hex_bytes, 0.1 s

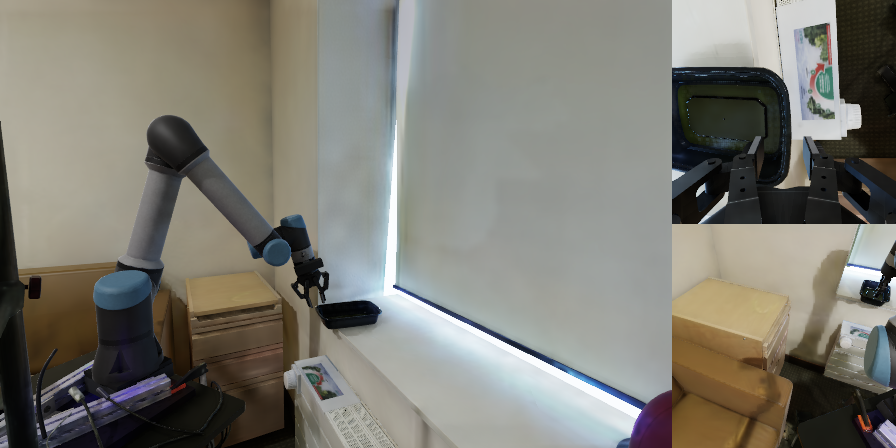R -65 405 1097, 27 96 8, -92 28 -28, 36. Camera 531, 0 13 99, 100 -1 0

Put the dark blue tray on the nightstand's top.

80080383B800800800936
